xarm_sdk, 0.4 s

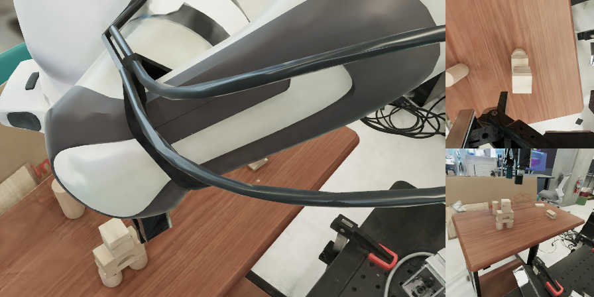R 511 152 188, 0 0 -100, -98 20 0, 88. Camera 199 333 749, 41 -45 -79, -74 -67 0
arm.set_servo_cartesian([511.4, 152.1, 188.0, -179.9, 0.1, -101.4])
arm.set_gripper_position(850)

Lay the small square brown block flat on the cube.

arm.set_servo_cartesian([511.2, 152.3, 187.7, -180.0, 0.2, -101.4])
